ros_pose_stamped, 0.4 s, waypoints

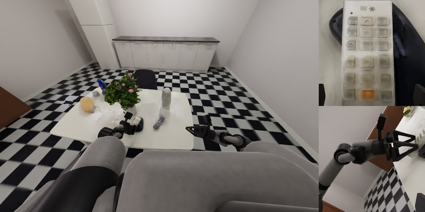R 340 -112 169, 23 97 11, 52 -3 -86, 72. L 431 274 43, 64 -25 -73, -36 -93 -1, 71. Base. Camera 63 59 637, 70 1 -71, 2 -100 0
right_pose: {position: {x: 0.3405, y: -0.1116, z: 0.1688}, orientation: {x: -0.660, y: -0.099, z: -0.280, w: 0.691}}
right_gripper: {position: 0.0720}
left_pose: {position: {x: 0.4306, y: 0.2738, z: 0.0428}, orientation: {x: 0.913, y: -0.173, z: 0.364, w: 0.066}}
left_gripper: {position: 0.0714}
base: {forward: 0.0000, left: 0.0000, turn_left: 0.000}

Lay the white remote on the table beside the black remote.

right_pose: {position: {x: 0.3404, y: -0.1115, z: 0.1689}, orientation: {x: -0.659, y: -0.100, z: -0.280, w: 0.691}}
right_gripper: {position: 0.0719}
left_pose: {position: {x: 0.4340, y: 0.2728, z: 0.0407}, orientation: {x: 0.912, y: -0.170, z: 0.367, w: 0.065}}
left_gripper: {position: 0.0721}
base: {forward: -0.0001, left: 0.0001, turn_left: 0.000}
